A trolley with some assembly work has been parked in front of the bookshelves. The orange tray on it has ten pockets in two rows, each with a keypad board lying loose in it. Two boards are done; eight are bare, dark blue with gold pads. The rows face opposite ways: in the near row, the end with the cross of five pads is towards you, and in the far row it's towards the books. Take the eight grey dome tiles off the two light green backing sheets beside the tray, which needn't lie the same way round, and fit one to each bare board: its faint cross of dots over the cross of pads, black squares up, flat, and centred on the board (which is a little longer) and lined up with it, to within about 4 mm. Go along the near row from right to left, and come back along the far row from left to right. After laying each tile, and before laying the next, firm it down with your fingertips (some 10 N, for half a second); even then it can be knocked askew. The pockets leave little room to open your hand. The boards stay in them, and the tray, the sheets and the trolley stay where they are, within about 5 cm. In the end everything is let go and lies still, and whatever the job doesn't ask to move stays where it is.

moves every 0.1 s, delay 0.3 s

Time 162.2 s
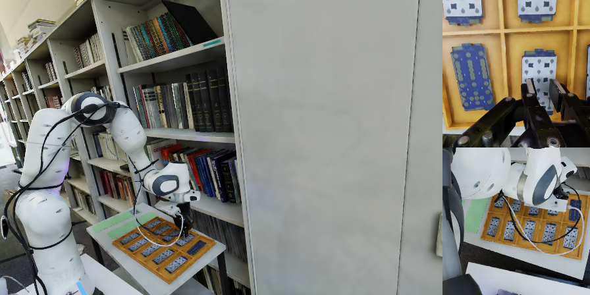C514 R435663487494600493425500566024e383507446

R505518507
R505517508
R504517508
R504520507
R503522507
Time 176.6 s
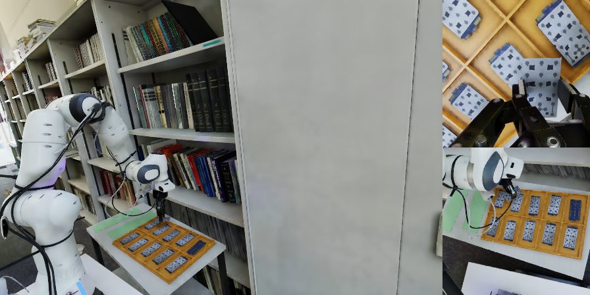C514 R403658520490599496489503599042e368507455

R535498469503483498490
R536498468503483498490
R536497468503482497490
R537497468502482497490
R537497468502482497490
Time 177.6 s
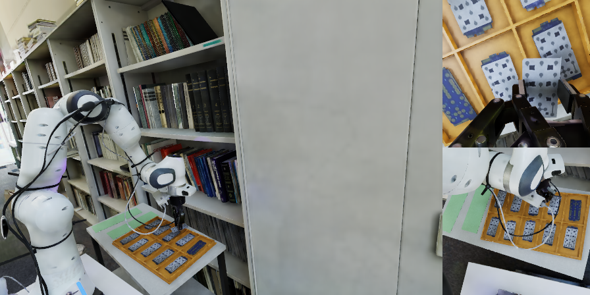C514 R429658496491599494450500587042e378506447

R536501470501483498490
R528502479501487498490
R525505483501488498490
R523507487500489498490
R523509488500489498490
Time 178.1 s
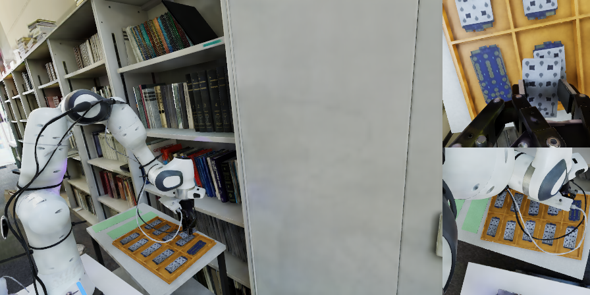C514 R441657484492599494435499576042e382506443

R522510490500490498490
R520511492500491498490
R518511494501492498490
R517511496501492497490
R516511497501493497490
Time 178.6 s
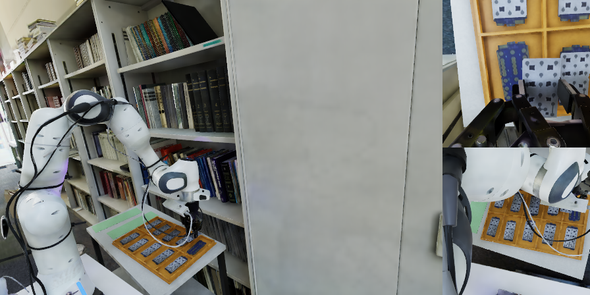C514 R447658478492599493427499568042e385506442

R516512498501493497490
R516512498501493497490
R515510499501494497490
R513508501501495496490
R512507503502496496490
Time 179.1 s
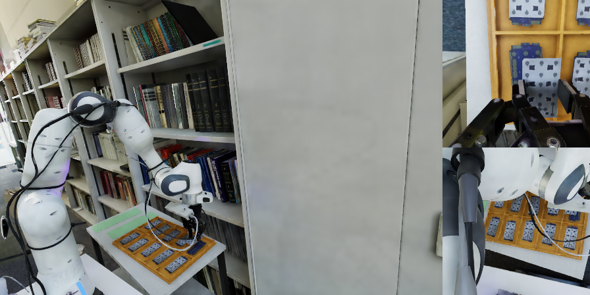C514 R449661475492599492422498563042e387508442

R511506504502497496490
R510505504502498497490
R509505504502498497490
R508505503501498497490
R505504502
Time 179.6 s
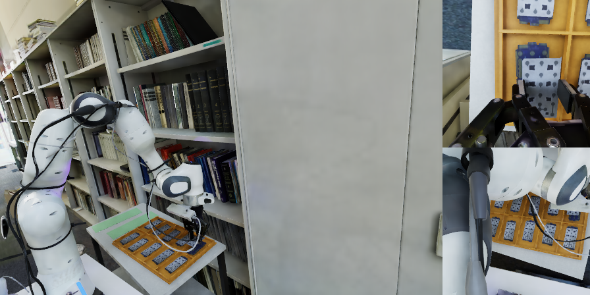C514 R450662474492599492420499561042e389508443

R503502501
hold
hold
hold
hold
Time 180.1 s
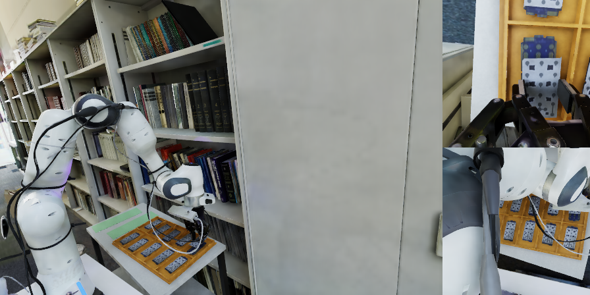C514 R452663475495600493419500559042e390509443

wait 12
R496501496
R494502493
R494503492
R494504492
R495505493
R495505494
R496507495
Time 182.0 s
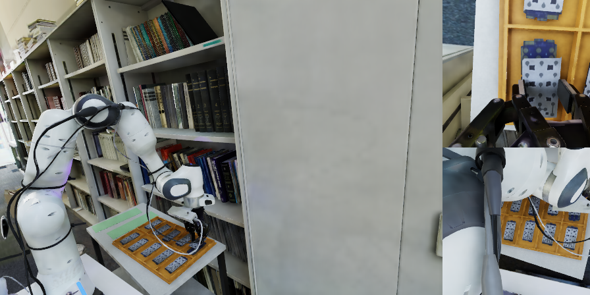C514 R452664474495600493419500559042e390510443

R497508496
R499508497
R500508499
R500507500
R500507500
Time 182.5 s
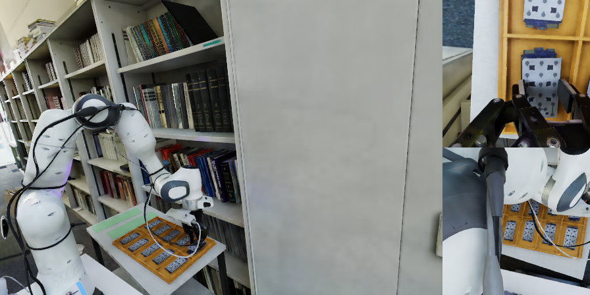C514 R450665472495600492419500559042e390510443

R500506500
R500506500
R500505501
R500505501
R500505500
R500503500
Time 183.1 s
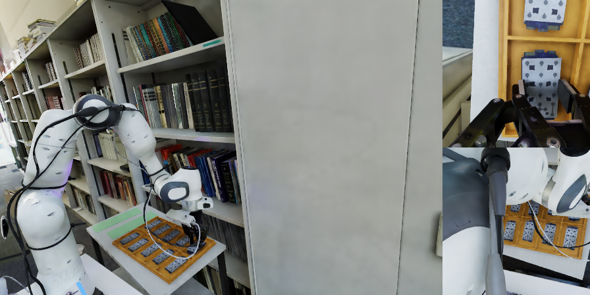C514 R450666472495600492420500559042e391510443

hold
hold
hold
hold
R500499501500500500514
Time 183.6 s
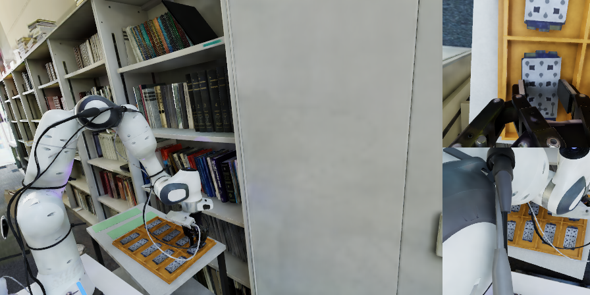C514 R450667472495600493419501559042e391511443

R500499501500500500510
R500499501500500500510
hold
hold
hold
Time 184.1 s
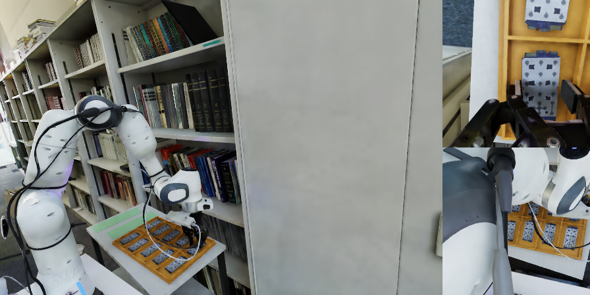C514 R450667472496600493419501559050e391511443

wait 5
R501493500
R501487500
R500485499
R499485498
R497489495498500502471
R495493494498500502471
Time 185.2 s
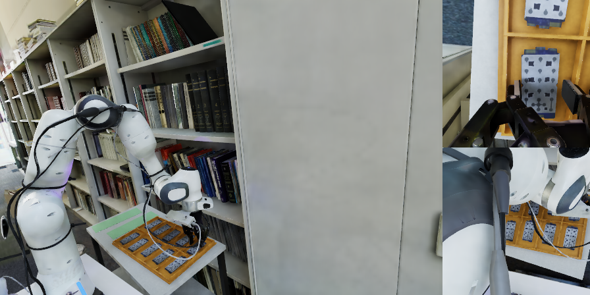C514 R450667472496600493419501559052e391510443

R494495493498500502474
R494497493498500502484
R494497493498500502494
R494497493498500502500
R495497494
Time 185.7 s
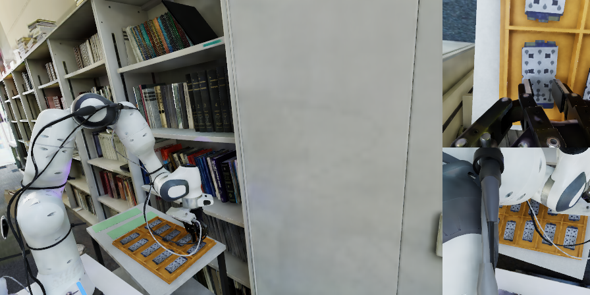C514 R452663474497600494419501559027e390509442

R497497495
R498498497
R499499498
hold
hold
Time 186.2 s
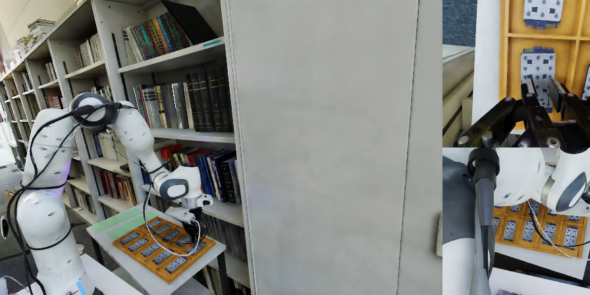C514 R450663472495600493419500559024e389508442

R503506501
R505511502
R505515502
R505519502
R505522502
R506522503
R507521504
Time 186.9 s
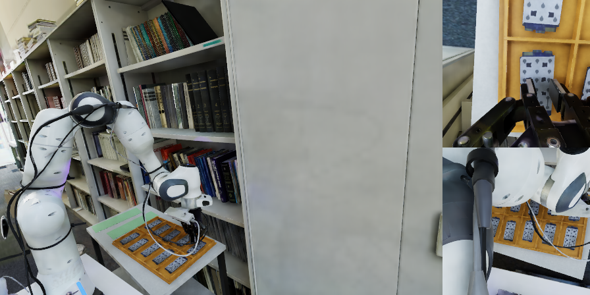C514 R449663472495600493419500559024e389508442

R508518505
R508517506
R507517506
R506520506
R506522505
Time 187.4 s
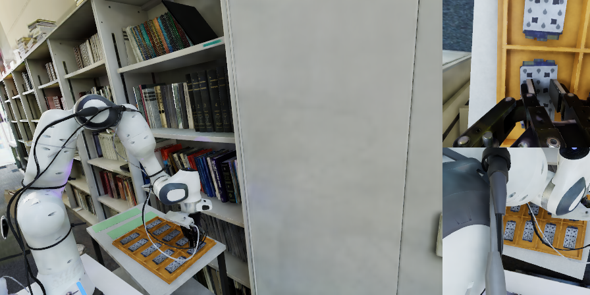C514 R448667470494599491419500559024e390510443

R506522505
R506522505
R506522505
R506522505
R506522505
R506522505
R506522505
R506522505
R506522505
R506522505
R506522505
R506522505
R506522505
R506522505
R507507506
R508493507
R508483507
R507475507
R502459506501500499540
R497447506500501500540
R489435509500501500540
R481428512500502499540
R473426514500502499540
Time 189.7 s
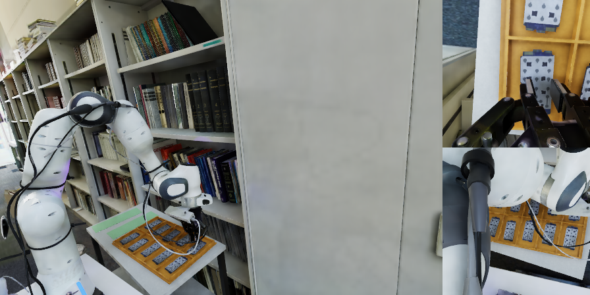C514 R450660472495600492418500558031e387506440

R469426515500502499534
R467429516500502499524
R467432516500502498515
R467439517500503498505
R467444518500503498500
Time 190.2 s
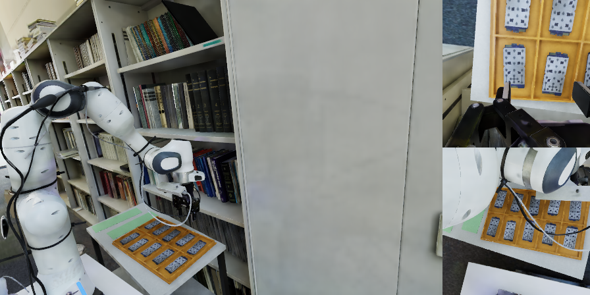C514 R443634477494599492418500557078e371497428

R470454518
R473461517
R483476512
R492488508
R499497505
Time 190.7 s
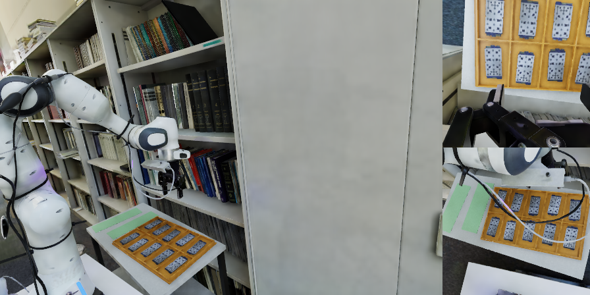C514 R430612483494600492418499558088e357493416

R502501504
R502502504
R503502504
R503502504
R504501503
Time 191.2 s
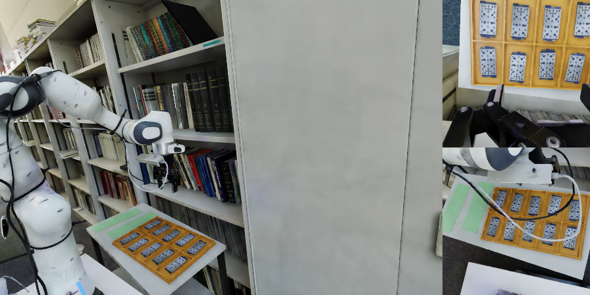C514 R427607485495600493419500558088e353492412

R504501503
R505500502
R505499502
R504499502
R502500502
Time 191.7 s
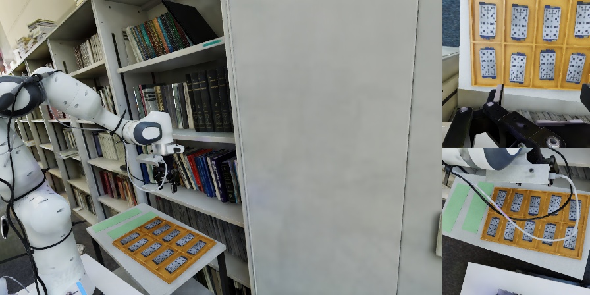C514 R426607485495600492419501559088e353492413

hold
hold
hold
hold
hold
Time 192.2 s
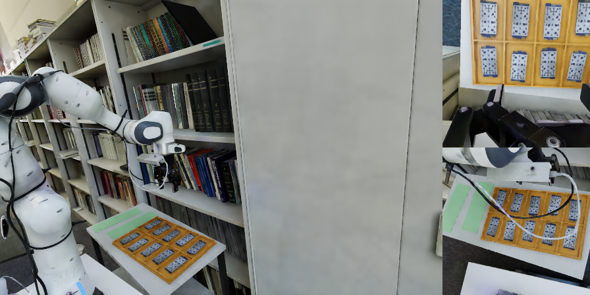C514 R427607486495600492420501559088e354492414

hold
hold
hold
hold
hold
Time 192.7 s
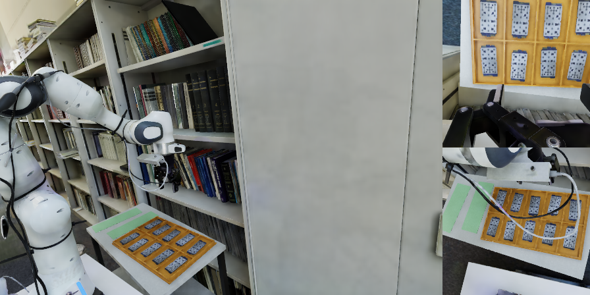C514 R428607486496600492420501559088e354492414

hold
hold
hold
hold
hold
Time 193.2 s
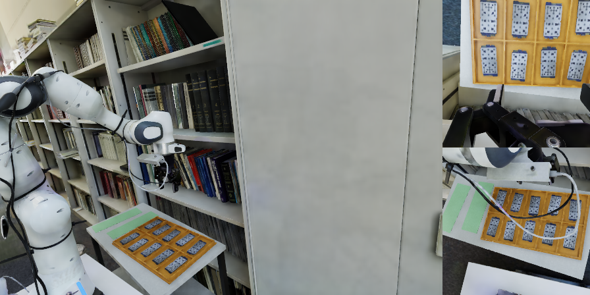C514 R428607486496600492420501559088e354492414

done
